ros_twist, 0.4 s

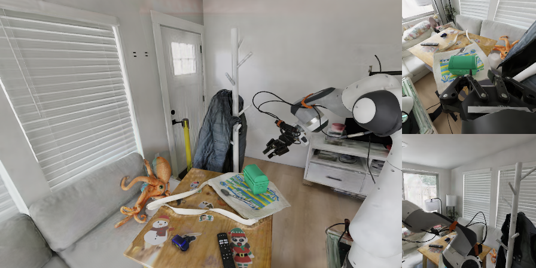R 403 -308 147, 60 57 -56, 67 -75 -4, 50. Camera 251 590 619, 50 -78 -36, -85 -52 -6

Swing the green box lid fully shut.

twist: {linear: {x: -0.001, y: 0.000, z: -0.001}, angular: {x: 0.00, y: 0.01, z: 0.00}}
gripper: {position: 0.050}
